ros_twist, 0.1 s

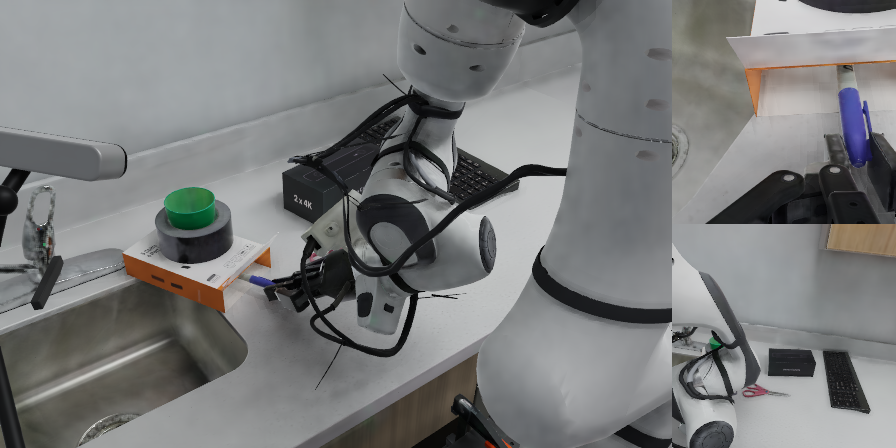R 483 29 26, 77 41 -49, 43 -90 -8, 14. Camera -166 416 645, 66 -50 -56, -61 -80 0

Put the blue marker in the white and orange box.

twist: {linear: {x: -0.004, y: -0.003, z: -0.001}, angular: {x: 0.00, y: 0.00, z: 0.00}}
gripper: {position: 0.000}
